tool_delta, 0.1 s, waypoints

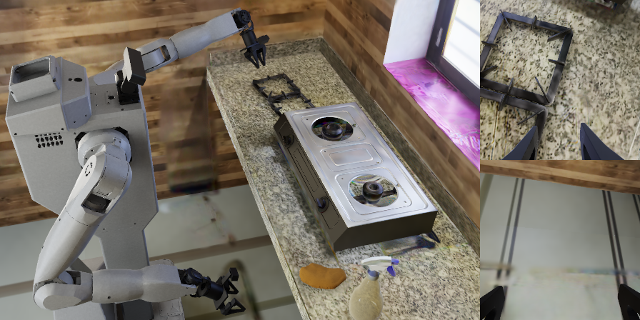R -5 1597 1161, 77 62 10, 25 -16 -95, 89. L 89 1169 2068, 39 78 -48, -77 0 -63, 33. Base. Camera 1361, 0 64 77, 100 0 0

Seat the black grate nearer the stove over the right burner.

R499500500500501500500 L500500500500499499501 B515496500
